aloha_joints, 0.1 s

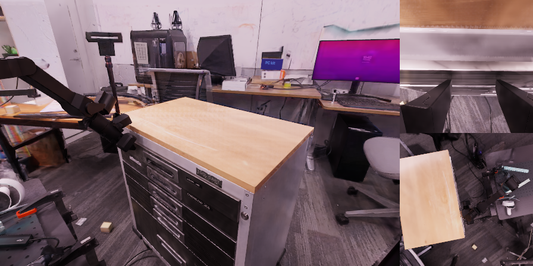R joints 35 117 71 -10 16 22, 423 237 -78, 60 8 -80, 14 -99 1, 43. Camera 198 -474 292, 58 70 -41, 77 -64 -1
[0.611, 2.041, 1.236, -0.175, 0.286, 0.382, 0.50]

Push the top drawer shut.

[0.602, 2.054, 1.254, -0.172, 0.277, 0.371, 0.50]
